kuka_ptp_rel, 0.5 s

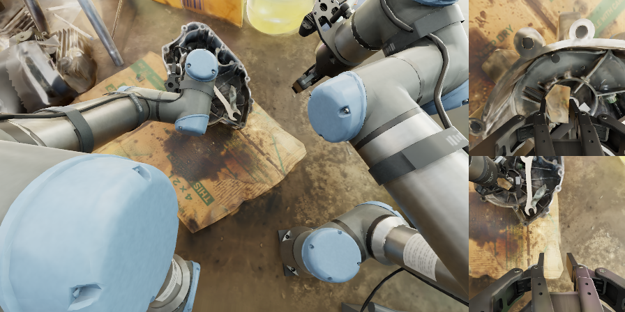R joints -70 -65 -117 -69 93 -16, 410 -241 326, 30 15 -94, 57 -82 5, 33. L joints -104 -105 -118 -32 102 -97, 528 52 91, 30 15 -94, 95 -12 29, 34. Camera 54 -18 755, 37 -7 -93, -9 -100 3

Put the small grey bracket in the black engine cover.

R: GRIP(32.9)
L: PTP_REL {A1 0.04, A2 -0.42, A3 -0.16, A4 0.61, A5 -0.01, A6 0.04}
L: GRIP(0.0)
